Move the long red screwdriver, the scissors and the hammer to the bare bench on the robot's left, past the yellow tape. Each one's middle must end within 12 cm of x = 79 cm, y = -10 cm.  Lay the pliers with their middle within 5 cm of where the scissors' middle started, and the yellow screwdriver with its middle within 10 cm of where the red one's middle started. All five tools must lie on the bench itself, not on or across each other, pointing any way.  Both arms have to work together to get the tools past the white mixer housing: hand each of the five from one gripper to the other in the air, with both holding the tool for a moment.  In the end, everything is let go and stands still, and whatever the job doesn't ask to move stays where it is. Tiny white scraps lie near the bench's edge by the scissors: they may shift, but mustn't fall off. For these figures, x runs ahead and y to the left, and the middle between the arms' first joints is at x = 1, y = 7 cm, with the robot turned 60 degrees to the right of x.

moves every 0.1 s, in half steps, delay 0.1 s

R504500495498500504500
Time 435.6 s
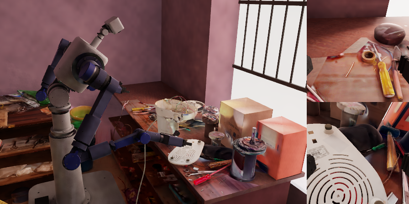C520 R542686596587536535546471416082e409669519 L446675790587535535537501407083e302661730

R507504488497502507500 L498496504
R522498466494506521500 L498496504
R537496446492508536500
R548490431490508541500
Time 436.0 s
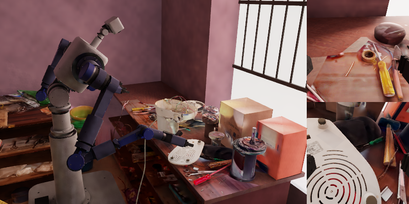C520 R546686589580551530547476415082e421669516 L446675790587535535537501407083e302661730

R552488424487510547500
R556488410486508550463
R556492400487506553463
R548500392489500547476
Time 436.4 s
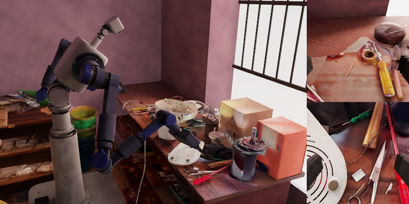C520 R556685572555581521550488414053e450664508 L446675790587535535537501407083e302661730

R539508393492494542492
R529514402492494536500
R525512411494494530500
R515508441497498518500
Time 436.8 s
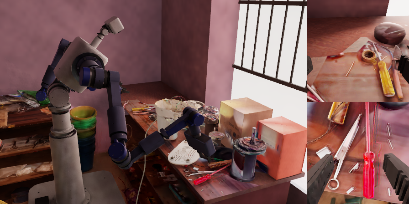C520 R562688551529594519557499418046e467654501 L446675790587535535537501407083e302661730

R508502469499502508500
R504502484
R504500491
R502500494
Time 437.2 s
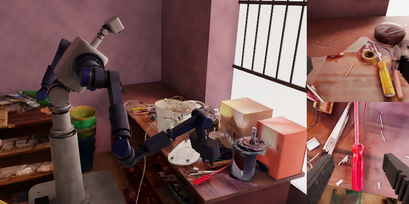C520 R563689548526595519557501418046e470651500 L446675790587535535537501407083e302661730

R502500494
R503502493
R502500494
hold
hold
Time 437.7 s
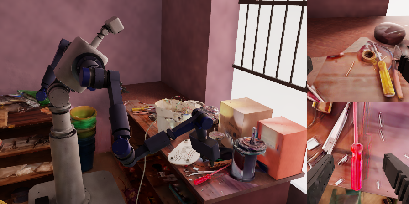C520 R563689548526595519557501418046e470651499 L446675790587535535537501407083e302661730

hold
R497506497
R493512497
R482530491497500501500
R474544485
R467554485498502504500
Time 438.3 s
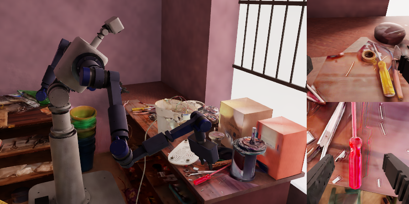C520 R560694545525595517557500418046e466652499 L446675790587535535537501407083e302661730

R467558485
R479554489
R489550495499500502500
R498540499
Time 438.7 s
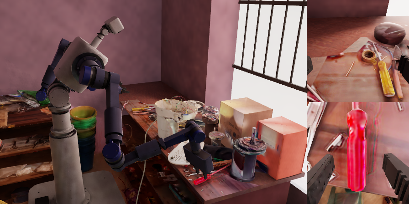C520 R555706543524596517556500417046e460655499 L446675790587535535537501407083e302661730

R503530503
R503518503
R502508501
R502502501500500500460
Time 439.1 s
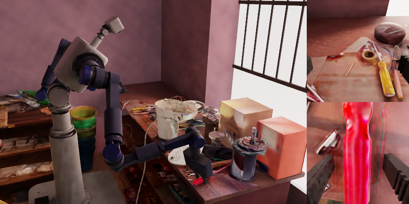C520 R556710544524596516556500417046e459656500 L446675790587535535537501407083e302661730

R500500500500500500460
R500500500500500500469
R500500500500500500477
R500500500500500500477
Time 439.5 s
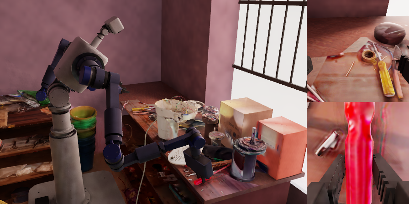C520 R556710544524596516556500417024e459656500 L446675790587535535537501407083e302661730

R500500500500500500477
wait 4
R499494502
R499490502
R495470507
R493450512
R499434528500498496490
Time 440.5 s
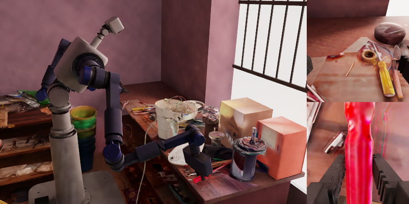C520 R554705545523596517556501417024e460656500 L446675790587535535537501407083e302661730

R504424543500496489490
R514418566502494484490 L504494495501504503460
R522416584504492480490 L508486490502506505460
R525414592505492476490 L521464476504516512471
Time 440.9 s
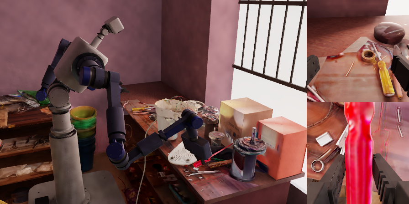C520 R557687559533592520559496420024e467654501 L447674789587536533535503406052e305663739

R524414594505492476490 L532446463505526519488
R526412595505490476490 L547422454510538528495
R526412595505490476490 L556404443512546535500
R517410597507488477490 L560392442514548534500
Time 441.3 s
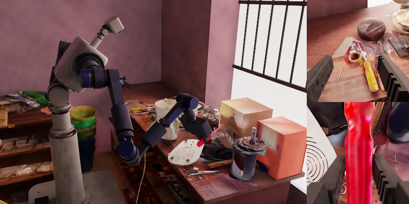C520 R562668579547584525563487423024e477653507 L455659778583555511506511401042e326666771

R508410598508486480490 L562388443515548532500
R489412595512480487490 L561390445513546531500
R472412595516474493490 L560392449512542529500
R462412593517470496490 L557396439513544527500
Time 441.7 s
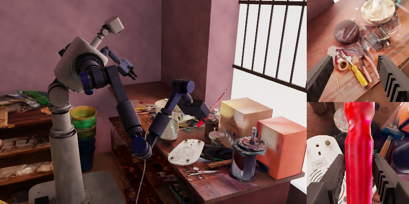C520 R560649600551576540572487432024e488651516 L467639765566575491468516407042e380656802

R456412592518468499490 L557400428514546525500
R453420593514470497490 L550420414517542518500
R453428595512468496490 L540442406518538509500
R444454600505466493490 L537460394518540503500e588412475
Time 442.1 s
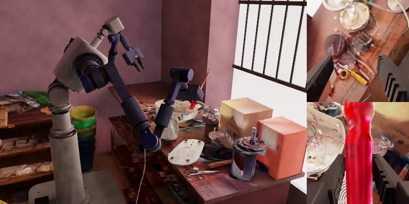C520 R550632621540570559587492451024e498648527 L478622748549585482438519424042e418633800

R437476606497466490490 L536468381520540498500e577414471
R431492610491464490490 L536468381523540496500
R430502610489462489490 L534470380522540498500
R430506610488462487490 L528476399518532499500
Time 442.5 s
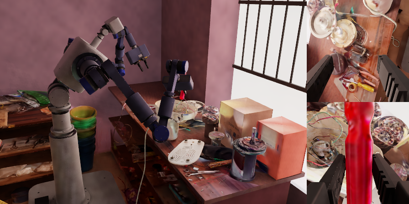C520 R535630644528571565596483477024e505646544 L485616722544588482419530451042e434618791

R427506611488462487490 L522480418513526499500
R427504611487464488490 L514486450509516499500
R426506613487464488490 L507492473504508500500e512474492
R429506611488462487490 L503496488e503482503
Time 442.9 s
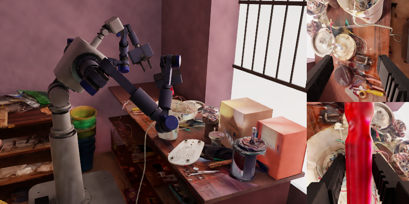C520 R519632668517575564596472507024e509643564 L488613710542589482413534464042e442610782

R428506609487464488490
R436504595491468490490
R445504581493472491490
R466502553493484495490
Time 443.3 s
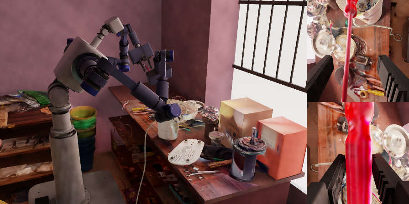C520 R506634688508579561588466532024e509638582 L489613709542589482413534465042e442608782

R482500527496492498490
R492500510
hold
hold
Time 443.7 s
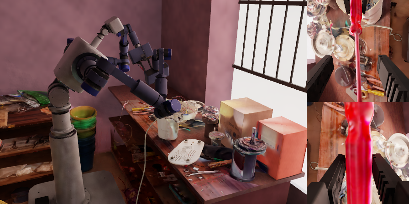C520 R504633692506580560587466536024e509636587 L489613709542589482413534465042e442608783

hold
L504512500501500498491
L508522497499498497491
L517542496498494499495
L524564495498494499500
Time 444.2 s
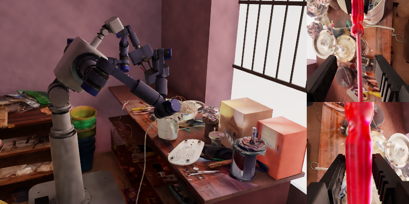C520 R504633692506580560587466536024e509636587 L491617709543588483414535463034e441611783

L522560494499496497500
L520548493
L515530495
L507516499
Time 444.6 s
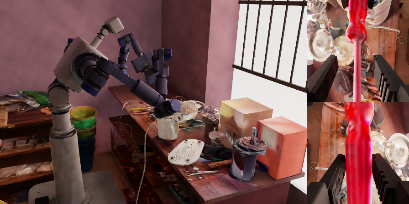C520 R504633692506580560587466536024e509636587 L495628707545588483415536461033e438617783

L503508499498498499467
L500502500498498499467
L500500500500500500481
L500500500500500500494
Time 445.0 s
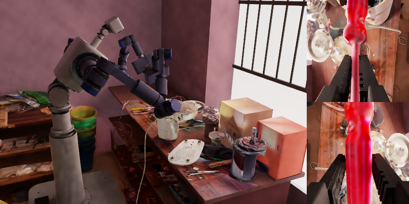C520 R504633692507579560587466536024e509636587 L496629707545588483415536461006e438619783

L500500500500500500494
L500500500500500500494
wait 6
R500500500500500500524
R500500500500500500524
R500500500500500500518
hold
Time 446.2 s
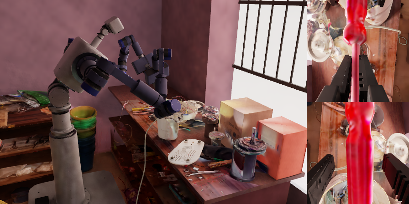C520 R504633692507580560587466536047e509636587 L496629707545588483415536461006e438619783

hold
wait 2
R502496494
R503494488
R510486470502504501500 L496500509
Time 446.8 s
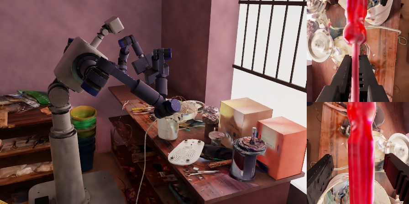C520 R503633691506580560587466536047e509636585 L496629707545588483415536461006e437619784

R518478451504506502500 L493500517497500501495
R537482424507516505500 L483502543492498503495
R555486406507526509500 L473504567490496504495
R568494396511534511500 L464508593487494506495
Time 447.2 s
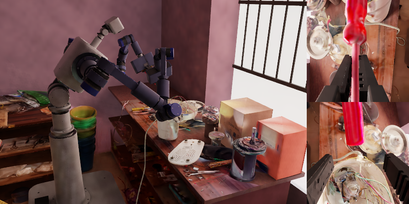C520 R511628676510577563592468524047e510639574 L492629716544587479415532458006e431623791

R573498394514540512500 L457510612483492504495
R577500391514542514500 L460518620484486502495
R579502390512540513500 L466528622486480503495
R575502395512538513500 L472540622487470501495e394560548
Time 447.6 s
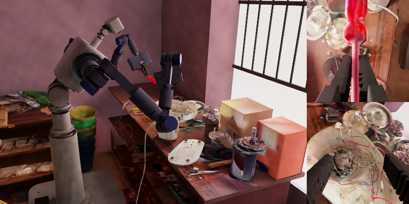C520 R528628653522572565597478492047e508644553 L484632741545585473420525446006e413633805

R570502401512538513500 L478548623487464499495e391560535
R572504398513540512500 L482552614489464500495
R574506392513540512500 L483550610491464501495
R567524393504538510500 L484550614490462498495
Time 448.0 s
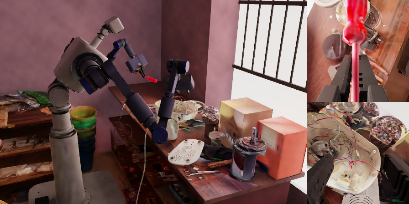C520 R544628630535569564592489461047e501648536 L480642766552583479437520425006e390643813

R561542397499536508500 L483554621490460498495
R554564403491534505500 L481556622489462500495
R547582405484532502500 L481556622489462500495
R541582411484530502500 L481554622489460500495
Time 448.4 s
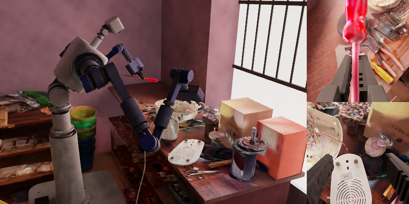C520 R556641609547573549579490439047e492651523 L477653793559580489463514408006e369649815

R539580414484530502500 L482554620490460498495e430522487
R531582413486532507489 L484552614490462498495e444522484
R521586411488536513489 L482552607489464500495
R501586412494544521495 L483552612490464498495
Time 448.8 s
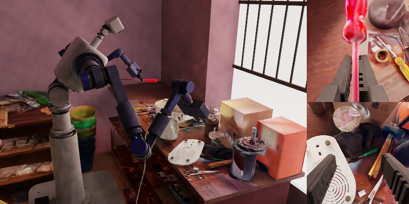C520 R563659590553580529562487423039e484655516 L474664818561579500492507401006e356652813

R485586414498548527500 L483554616490462498495
R477584417499548530500 L485560606492466499495
R473584418502550531500 L487564596494470500495
R478570433502542527500 L489568580497476501495
